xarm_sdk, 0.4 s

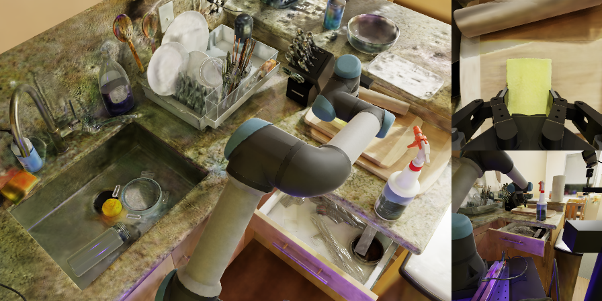R 784 -333 232, 26 -22 -94, -65 -76 0, 56. Camera -217 -4 1247, 62 6 -78, 10 -100 0
arm.set_servo_cartesian([784.2, -333.0, 232.4, 179.8, -19.8, -40.3])
arm.set_gripper_position(561)

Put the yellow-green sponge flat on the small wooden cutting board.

arm.set_servo_cartesian([785.1, -332.8, 225.2, 179.7, -19.6, -40.2])
arm.set_gripper_position(158)
